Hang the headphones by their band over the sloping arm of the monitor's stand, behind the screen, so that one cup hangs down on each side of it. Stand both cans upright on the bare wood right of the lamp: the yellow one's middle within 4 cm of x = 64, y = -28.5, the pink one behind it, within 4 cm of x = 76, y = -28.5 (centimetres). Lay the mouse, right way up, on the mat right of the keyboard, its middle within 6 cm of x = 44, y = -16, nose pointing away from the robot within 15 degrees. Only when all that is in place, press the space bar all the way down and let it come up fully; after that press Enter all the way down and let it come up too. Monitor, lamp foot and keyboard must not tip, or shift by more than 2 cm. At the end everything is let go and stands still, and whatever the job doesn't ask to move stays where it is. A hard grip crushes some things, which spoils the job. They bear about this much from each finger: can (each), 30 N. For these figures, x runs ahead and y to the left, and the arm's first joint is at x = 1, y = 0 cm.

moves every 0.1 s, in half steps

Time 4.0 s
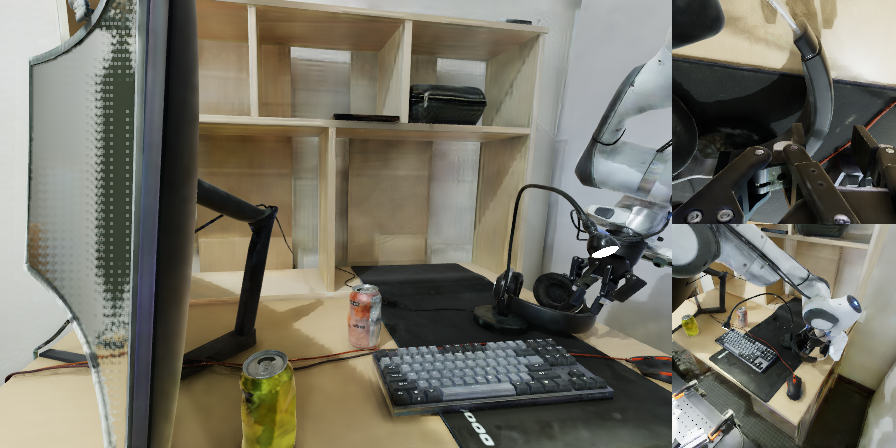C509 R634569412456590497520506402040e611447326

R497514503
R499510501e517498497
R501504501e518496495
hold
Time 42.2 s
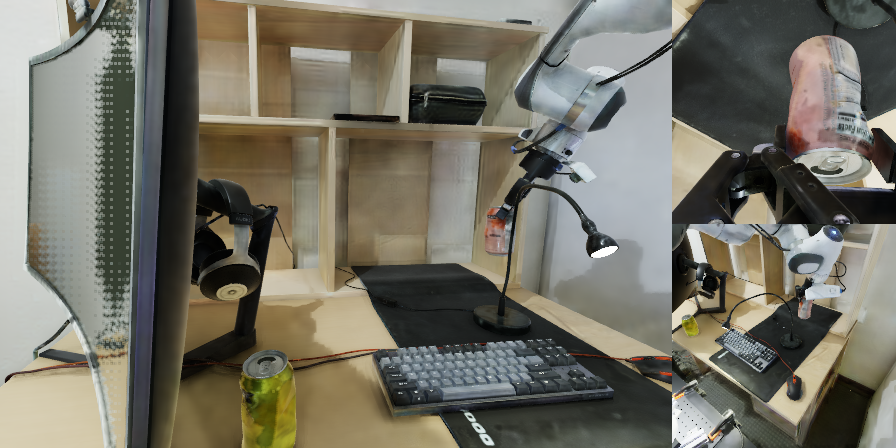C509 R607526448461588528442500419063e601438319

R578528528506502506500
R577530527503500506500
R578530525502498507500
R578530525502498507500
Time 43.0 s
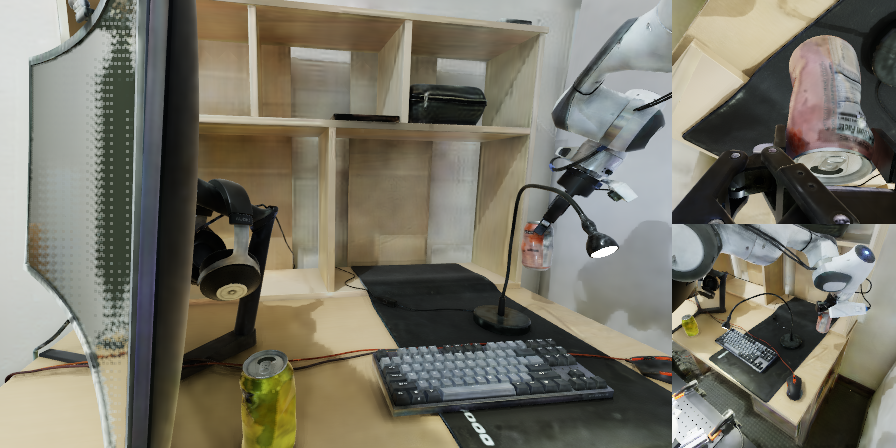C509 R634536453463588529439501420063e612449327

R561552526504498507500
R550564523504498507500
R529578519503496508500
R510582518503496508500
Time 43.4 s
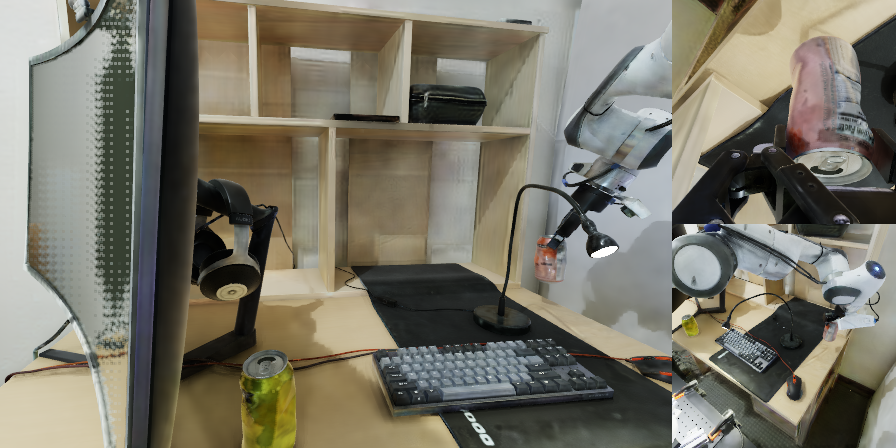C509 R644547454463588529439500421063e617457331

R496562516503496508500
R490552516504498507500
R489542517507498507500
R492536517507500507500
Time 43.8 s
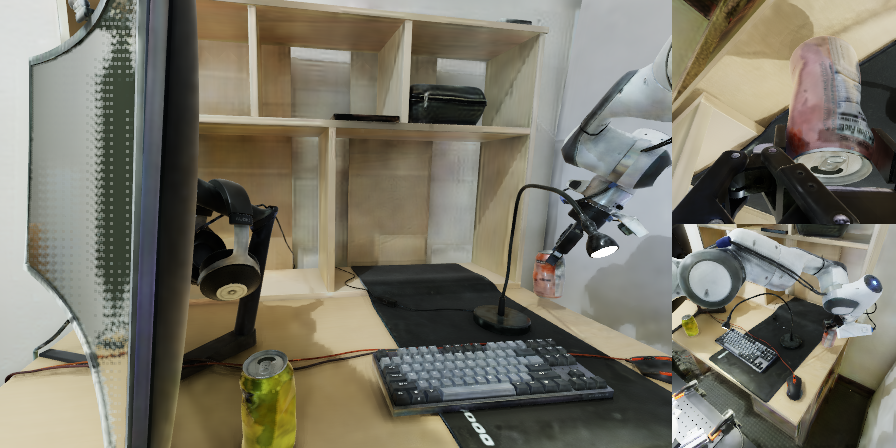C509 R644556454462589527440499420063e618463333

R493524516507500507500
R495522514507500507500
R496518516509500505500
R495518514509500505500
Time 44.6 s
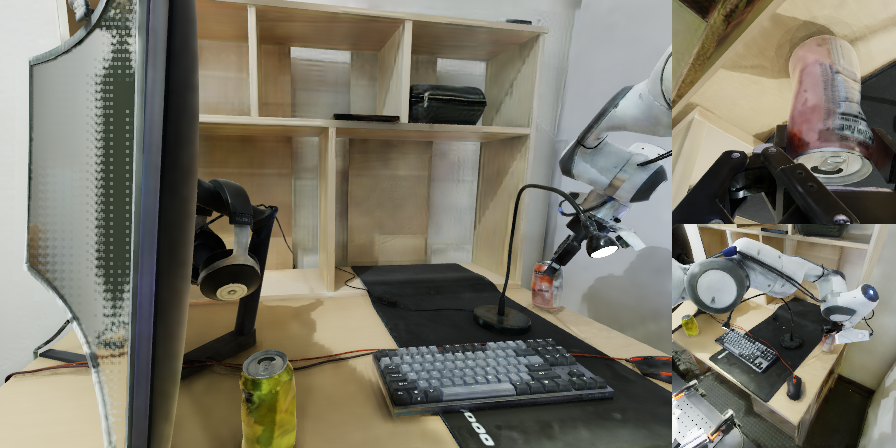C509 R644563454462589527440499420063e619467334

R495514514507500507500e517510500
R496510513507500507500e516508498
R497506511506500506500
R500504506
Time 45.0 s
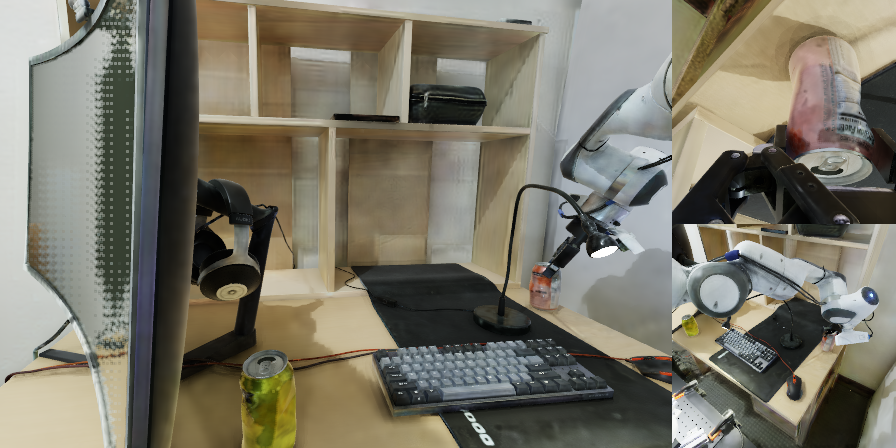C509 R643564455461587528440499420063e620468335

R497504506
R496504507
R497504506504500501525
R499502504504500501525
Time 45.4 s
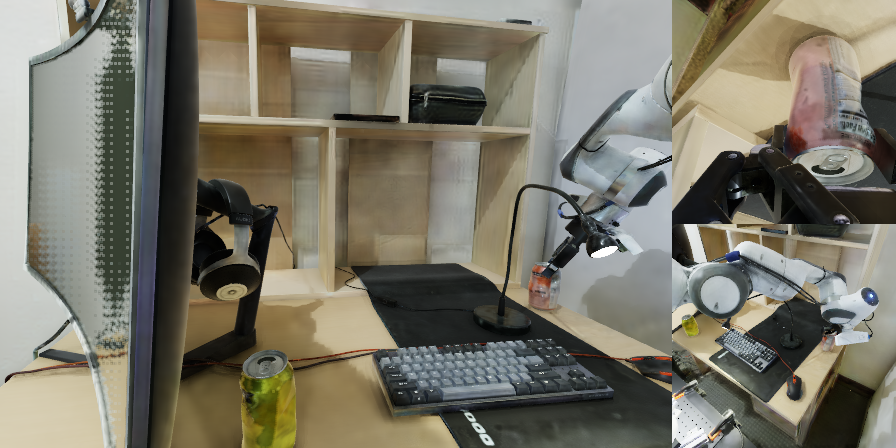C509 R643564456460587529440499420065e620468335

R500502503503500500522
R500500500501500501513
hold
hold
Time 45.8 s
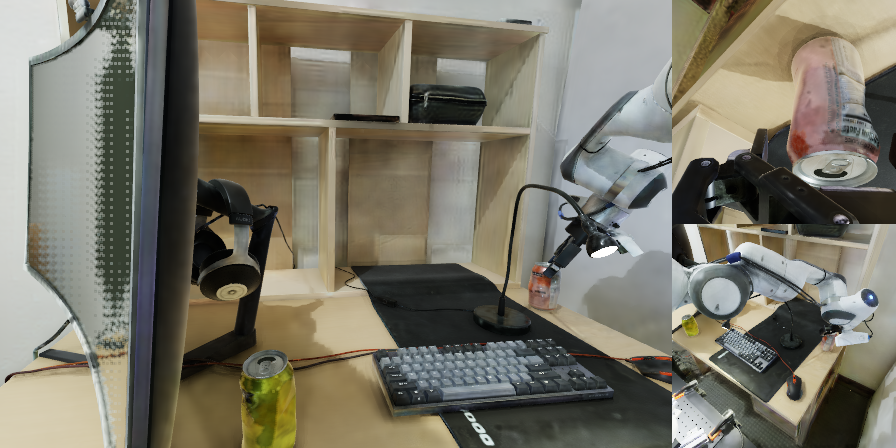C509 R643565456460587530440500420088e621468334

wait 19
R508476489
R518452481
R526426475
R532410470
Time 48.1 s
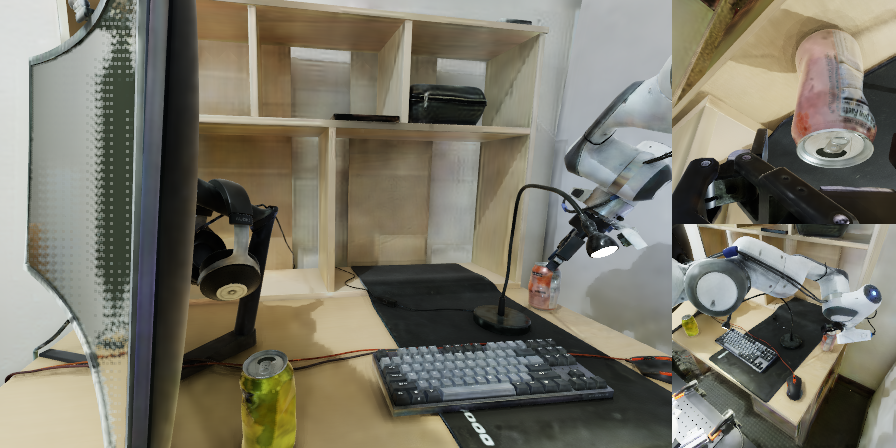C509 R644560456460586531439501420088e621466334

R528404463
R520404459
R498414453496494499500
R479420450494490497500
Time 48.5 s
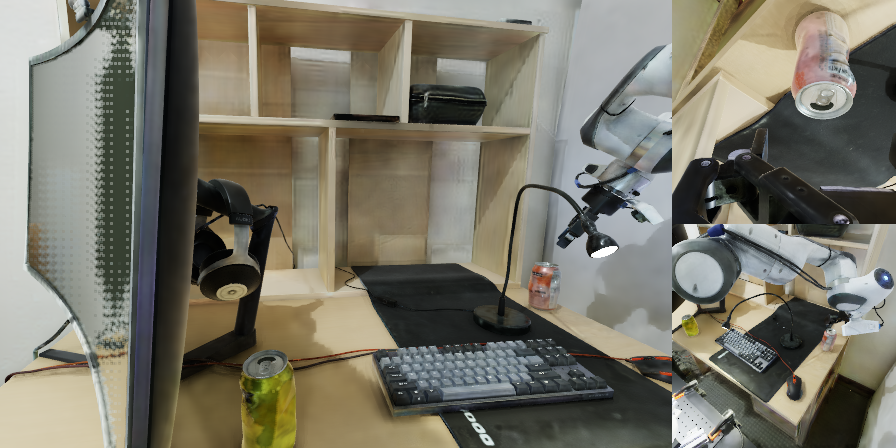C509 R647543453458585533440501420088e621456329

R458432446493486496500
R444440443493486493500
R437446442493486493500
R434446439493486493500
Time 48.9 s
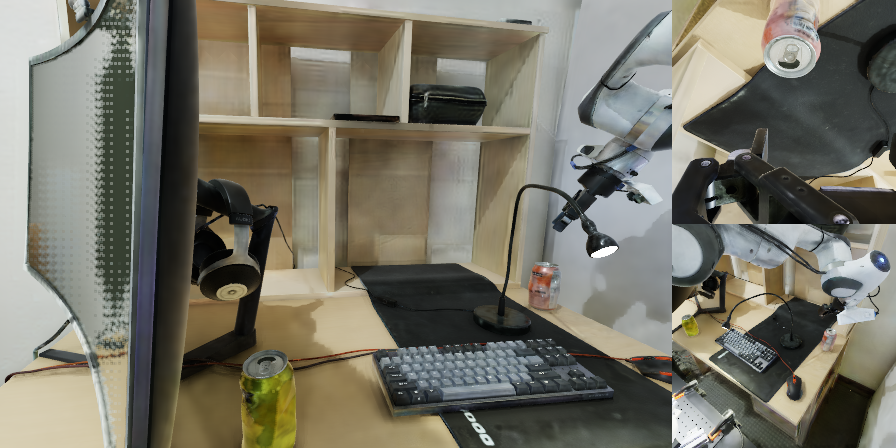C509 R638533448456585530445501417087e617447324

R436446439493486493500
R439444439493486493500
R442444439494486492500
R444444440494486492500
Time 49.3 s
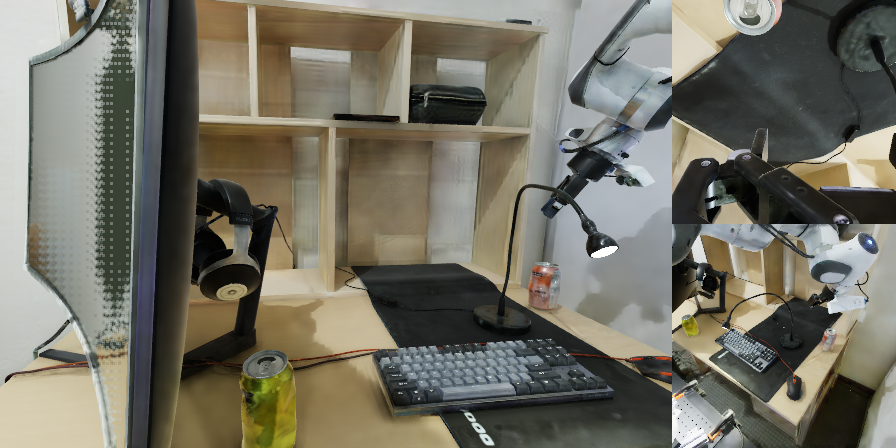C509 R629525443455585527450501414087e612439319

R445444442496486493500
R444442443496486493500
R445442445496488493500
R447442446496488493500
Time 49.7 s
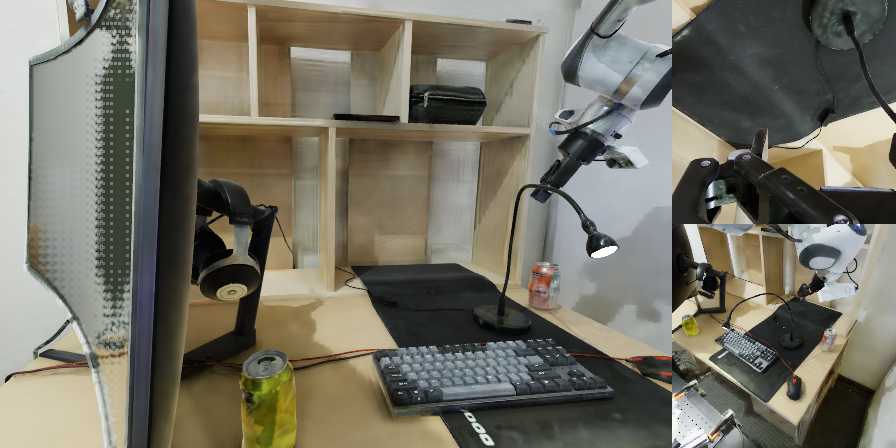C509 R618516438454585524456501410087e609432312

R447442446494488492500
R447442449494488492500
R445442450494490492500
R445444450494490492500
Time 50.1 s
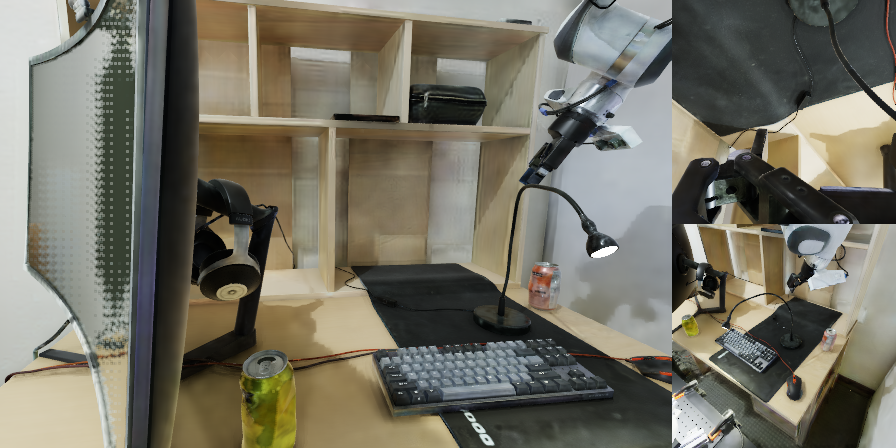C509 R606506431452585520465502407087e606426304

R444448449493490490500
R441452449493488490500
R439458448493486487500
R438464446491484486500
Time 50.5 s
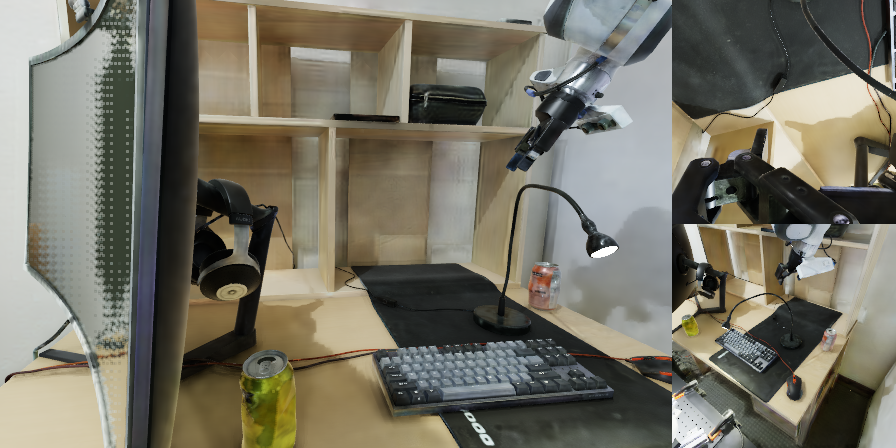C509 R595498424452586515473502404087e603422298

R437472445491480483500
R437480445493478482500
R438492443492476479500
R439500442491474478500
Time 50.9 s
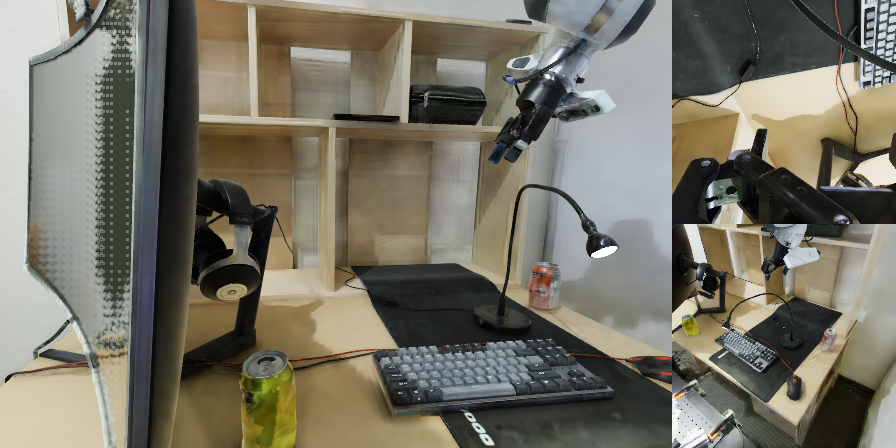C509 R583495415455589506488501401087e601419293

R442512442492472476500
R445520445491472475500
R448526447492472476500
R451530447492470476500
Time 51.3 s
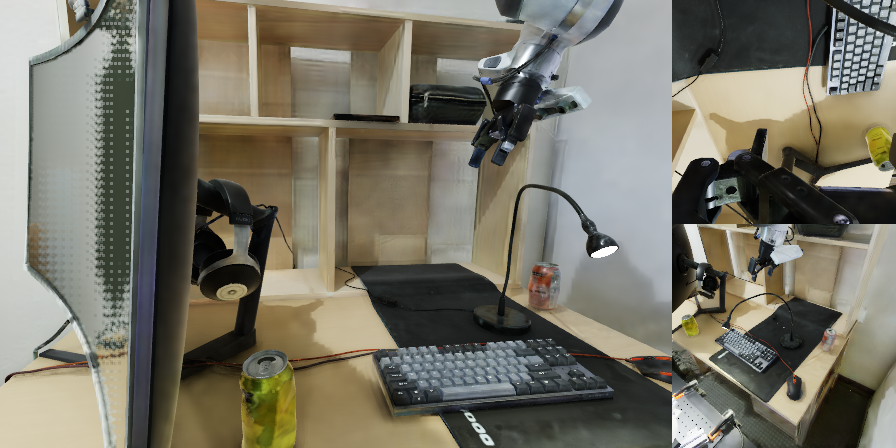C509 R570498406463593496504497400087e598418291

R452530449495472479500
R454530450497474480500
R452530451498476484500
R454530453500480486500
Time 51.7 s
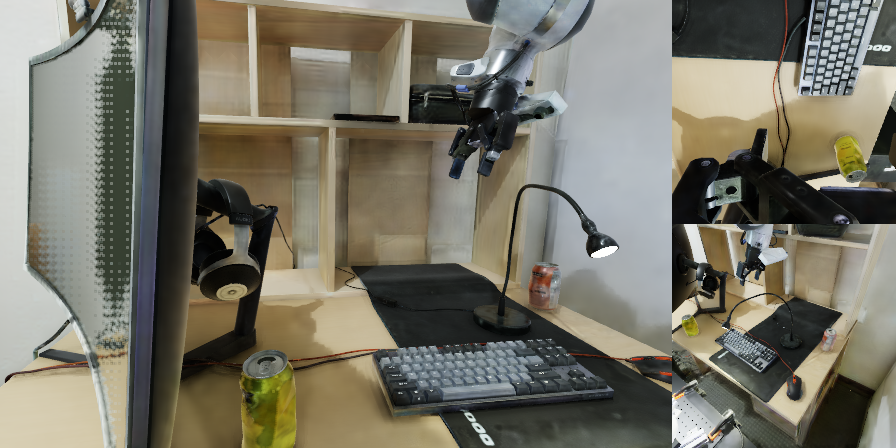C509 R559504397469594487518493402087e596418289

R454532456501482487500
R452534460503484489500
R451534464504488493500
R450534466506490494500
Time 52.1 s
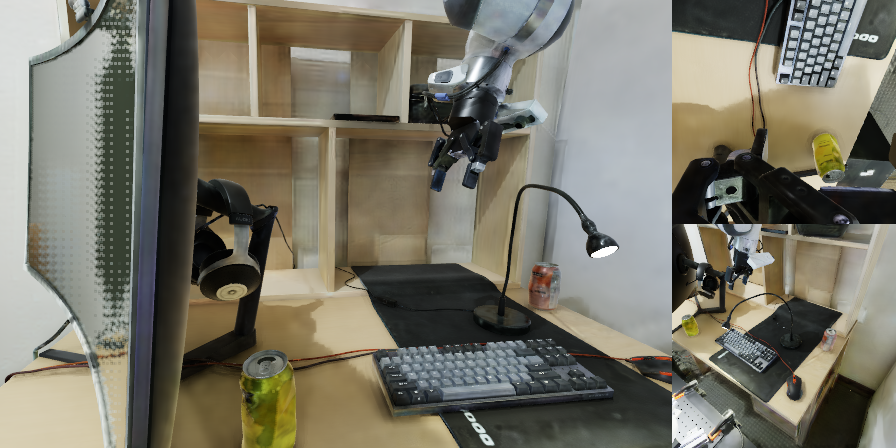C509 R549509388472594482527490404087e594417287

R450534466506494497500
R447534466506496500500
R444534466506498503500
R438532466506500506500
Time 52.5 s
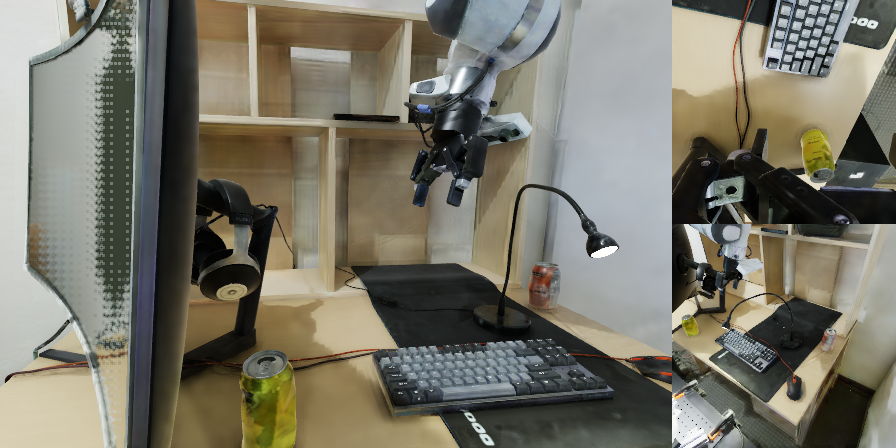C509 R540516380473594481532490406087e593416284

R436532466506502508500
R433530466506502508500
R433530466506502508500
R433530466506502508500
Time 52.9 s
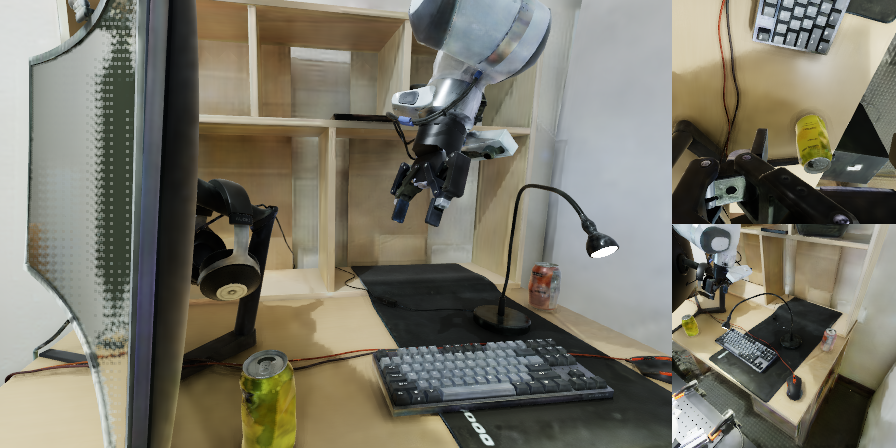C509 R529522372469593480534492406087e591416282

R431530467506502511500
R431530467506502511500
R431530470506500511500
R431530470504500510500
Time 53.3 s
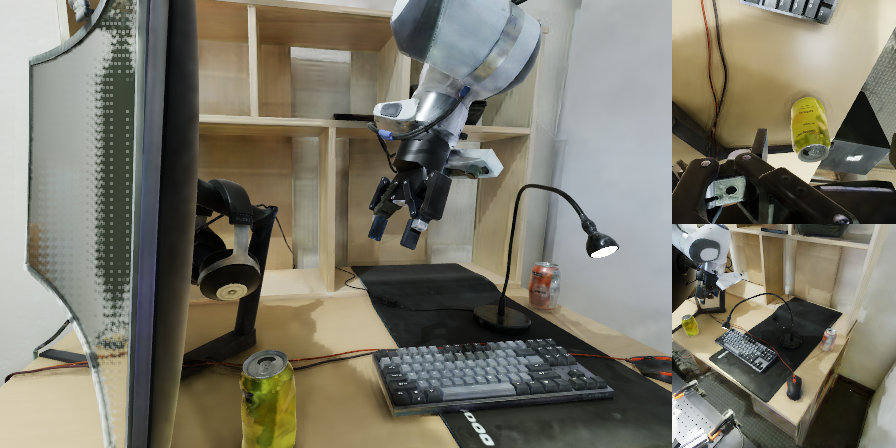C509 R518528364465591480536493407087e590416281

R429528470504500510500
R427530472504500510500
R423532473504500510500
R422536475504500510500
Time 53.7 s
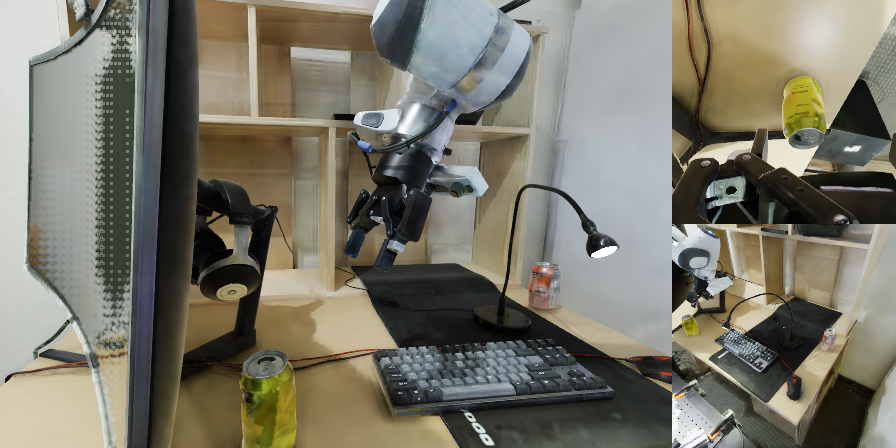C509 R508533355461590479538495408087e588416280

R420538476504500510500
R419540478504500510500
R420544479504500510500
R419546480504500510500
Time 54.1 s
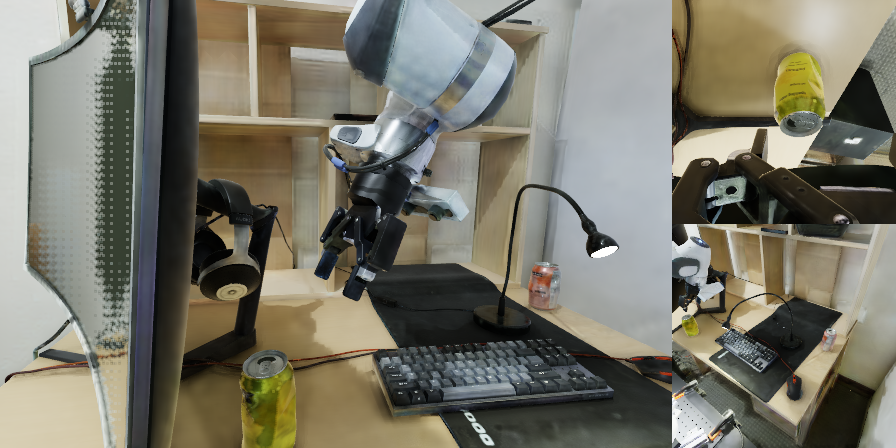C509 R498539347458588479540498408087e584417281

R426552487503502508500
R432552496502502507500
R442546503
R451542511
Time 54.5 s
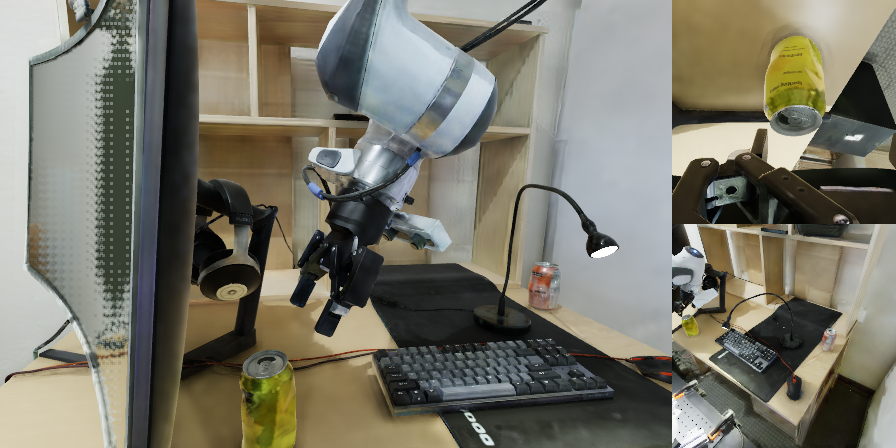C509 R491547342456587479540498409087e580419284

R455534518
R458526524
R460520525503502506500
R460516528503502506500
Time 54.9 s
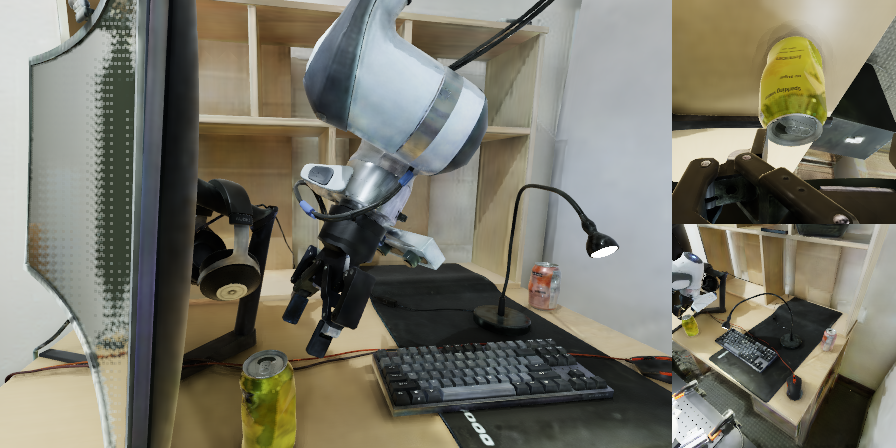C509 R489551340456587479541498409087e578420286

R462510528
R464510529
R464510526
R462512525
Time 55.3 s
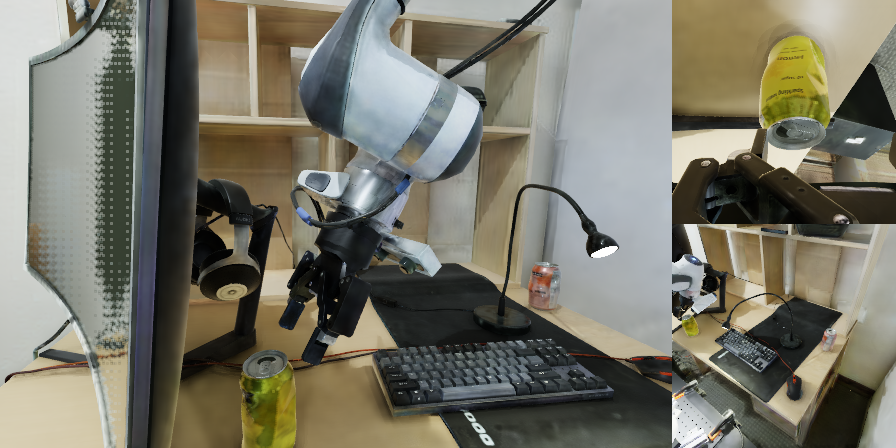C509 R488553340456587479541498409087e577421287

R464510526
R465506528
R469502529
R469500529
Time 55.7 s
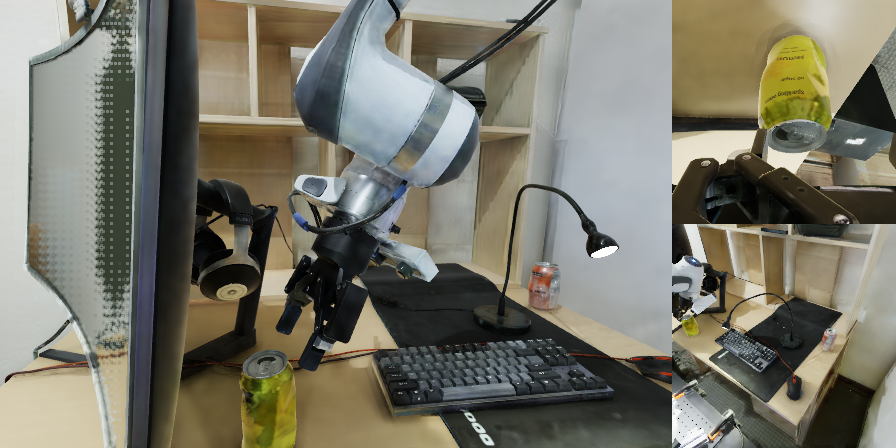C509 R487554340456587479541499409087e576422289

R471498530
R474500525
R482502516
R492504509
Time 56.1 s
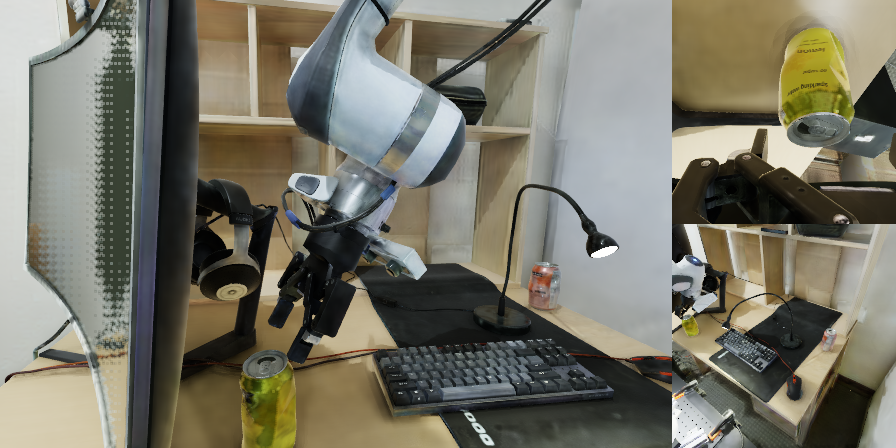C509 R483554343454586480540500408087e574423290

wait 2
R503496497
R503496497
R504496498
R504496498
R504496498
R504496498
R504496498
R504496498
R498514496
R496532493
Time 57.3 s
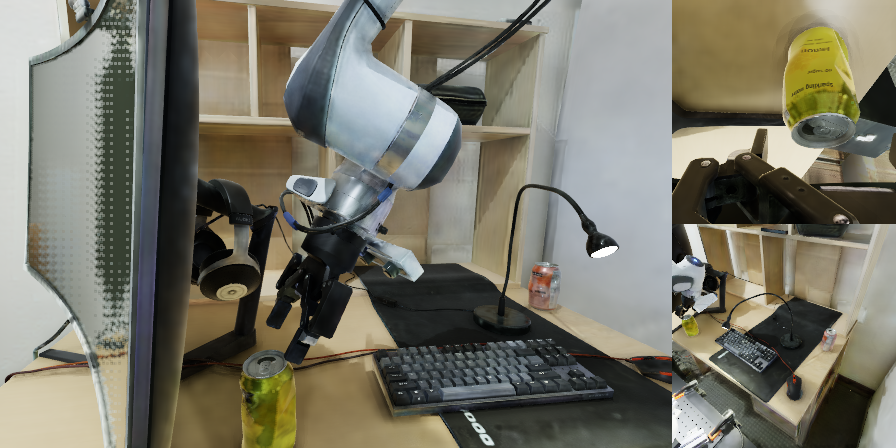C509 R483555344454586480540500408087e574424291

R487548490
R481560488
R480560489
R477554492
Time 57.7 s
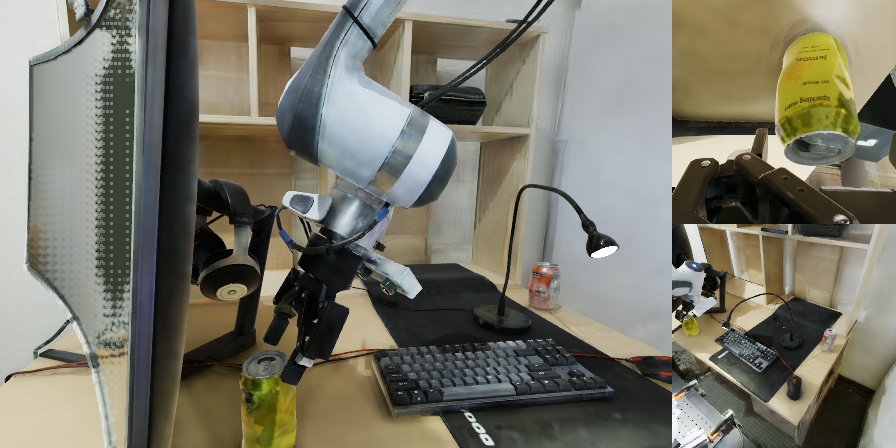C509 R482560342454587481539500408087e572425293

R480538498
R480524503
R483514506
R486510506
